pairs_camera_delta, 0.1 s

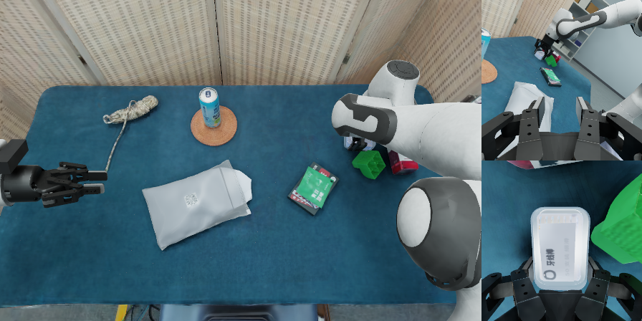R 360 -70 942, 1 40 92, -14 91 -40, 60. L -310 46 628, 96 0 28, 24 51 -83, 40. Camera 858, 0 -40 -92

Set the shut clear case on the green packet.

R: position x=+0 y=+0 z=+0 rotation rx=+0.0 ry=-0.1 rz=+0.0 grip=-40 | L: position x=+0 y=+0 z=+0 grip=+1
